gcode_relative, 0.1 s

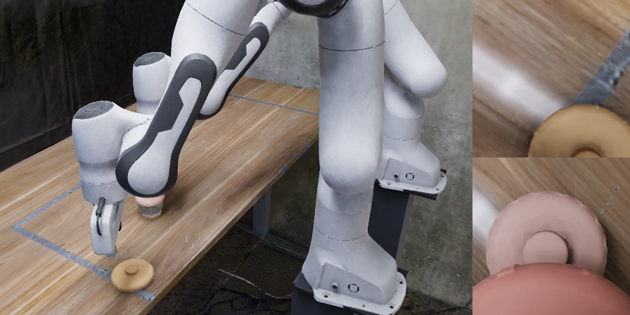R 472 252 142, 0 -1 -100, 73 -68 0, 21. L 382 521 139, 0 1 -100, 58 -82 -1, 67. Camera -216 1042 757, 44 -75 -50, -86 -51 0

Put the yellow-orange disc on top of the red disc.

T1 G91 G1 X6.2 Y6.6 Z-7.1 A0.0 B0.0 C0.0 S16.3
T2 G91 G1 X0.1 Y-4.1 Z-11.7 A-0.2 B0.2 C0.0 S57.9
